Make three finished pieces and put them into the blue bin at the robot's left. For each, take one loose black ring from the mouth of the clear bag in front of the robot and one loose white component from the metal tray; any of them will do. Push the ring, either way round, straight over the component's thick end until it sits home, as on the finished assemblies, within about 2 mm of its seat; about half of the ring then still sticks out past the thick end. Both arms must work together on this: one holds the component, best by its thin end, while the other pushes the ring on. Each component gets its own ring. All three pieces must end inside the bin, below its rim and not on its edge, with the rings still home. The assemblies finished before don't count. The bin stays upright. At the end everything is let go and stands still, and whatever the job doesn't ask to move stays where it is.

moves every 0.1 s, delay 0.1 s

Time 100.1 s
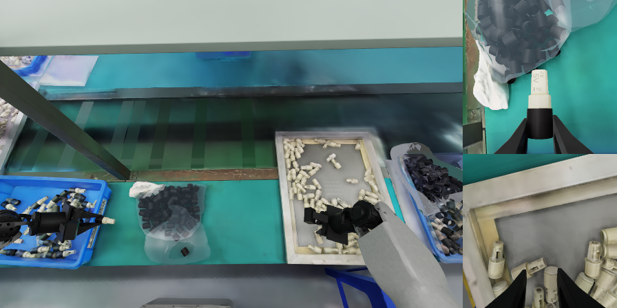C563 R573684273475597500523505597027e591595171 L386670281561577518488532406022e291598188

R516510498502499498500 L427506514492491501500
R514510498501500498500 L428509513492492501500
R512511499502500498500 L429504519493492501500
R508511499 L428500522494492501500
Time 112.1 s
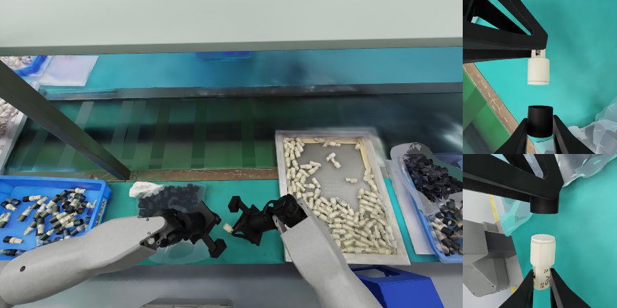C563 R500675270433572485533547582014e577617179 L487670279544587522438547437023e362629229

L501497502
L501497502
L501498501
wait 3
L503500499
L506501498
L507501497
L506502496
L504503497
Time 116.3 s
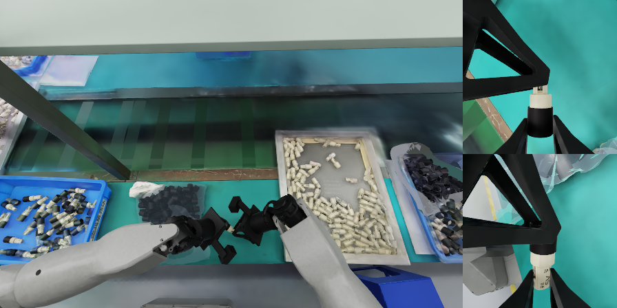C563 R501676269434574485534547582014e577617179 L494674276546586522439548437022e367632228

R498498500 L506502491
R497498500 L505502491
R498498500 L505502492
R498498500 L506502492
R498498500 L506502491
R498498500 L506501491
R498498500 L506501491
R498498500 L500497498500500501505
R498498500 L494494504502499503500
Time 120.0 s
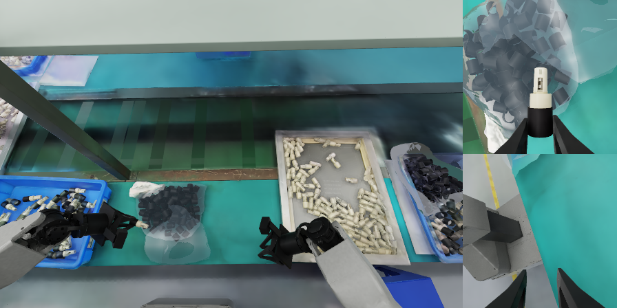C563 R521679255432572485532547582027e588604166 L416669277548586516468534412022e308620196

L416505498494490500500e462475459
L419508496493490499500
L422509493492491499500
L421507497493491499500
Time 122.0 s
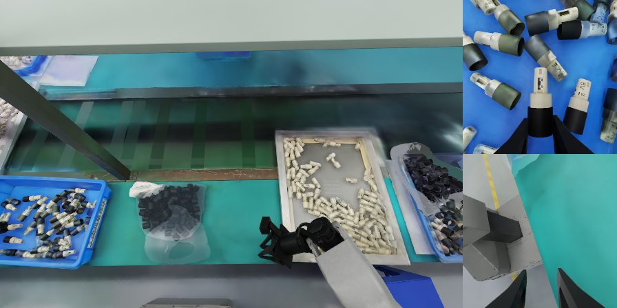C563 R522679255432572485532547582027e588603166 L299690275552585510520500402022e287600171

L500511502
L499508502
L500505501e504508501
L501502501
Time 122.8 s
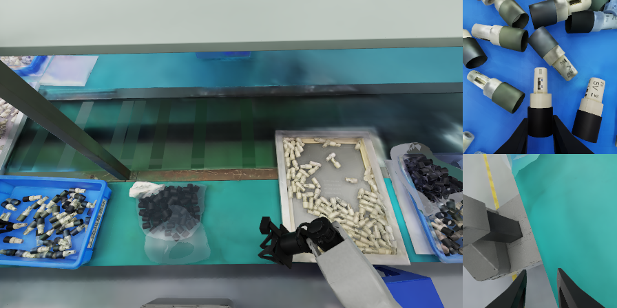C563 R522679255432572485532547582027e588603166 L299693277551585512520501402022e289604172

hold
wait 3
L500500500499500500518
L500500500499500500518
L500500501500500500512
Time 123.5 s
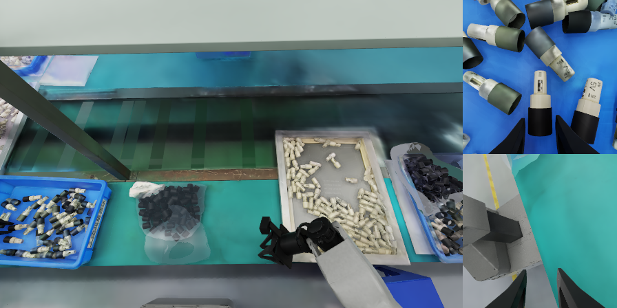C563 R522679255432572485532547582027e588603166 L299694276552585510520500402038e289604172

hold
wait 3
L499485501
L500470500
L498449500
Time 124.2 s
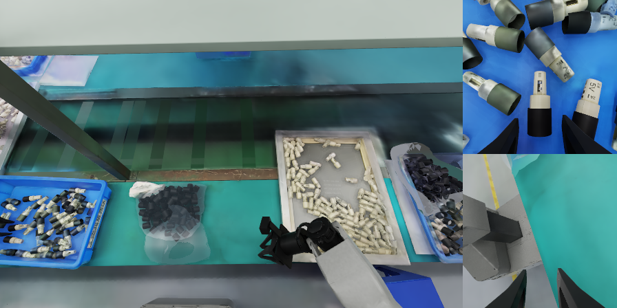C563 R522679255432572485532547582027e588603166 L300690276552585510520499402039e288601171

L494436500
L493441499
L494451498
L497468497
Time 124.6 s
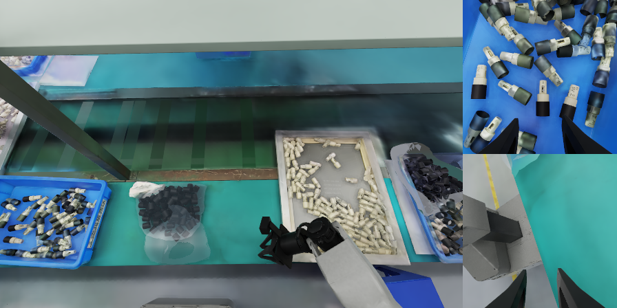C563 R522679255432572485532547582027e588603166 L298667277551585512521501402039e283590168

L500480497
L500491498
L500496499
hold
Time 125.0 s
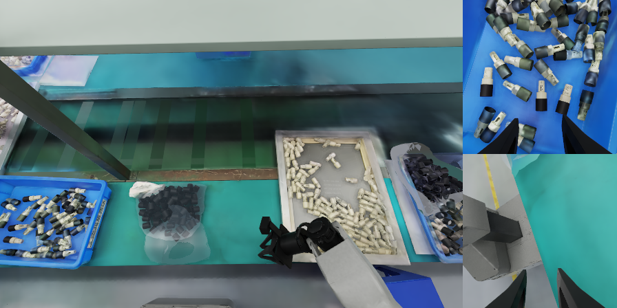C563 R522679255432572485532547582027e588603166 L299663277551585511520500402039e282586167

hold
hold
hold
hold
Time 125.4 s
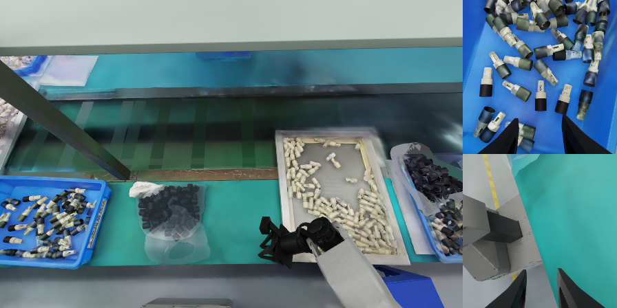C563 R522679255432572485532547582027e588603166 L299663276551585511520500402039e282586167

hold
hold
hold
hold
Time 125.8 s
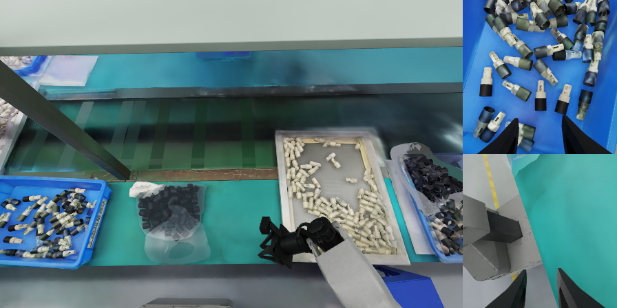C563 R522679255432572485532547582027e588603166 L299663276551585511520500402039e282586167

hold
hold
hold
hold
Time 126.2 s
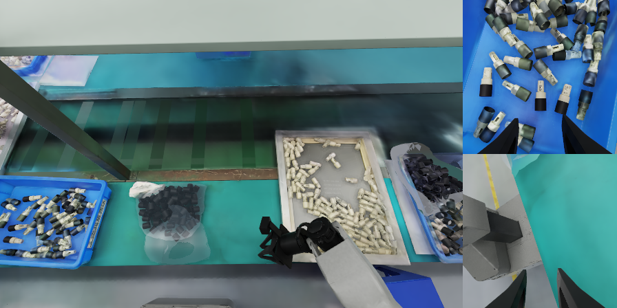C563 R522679255432572485532547582027e588603166 L299663276551585511520500402039e282586167

done
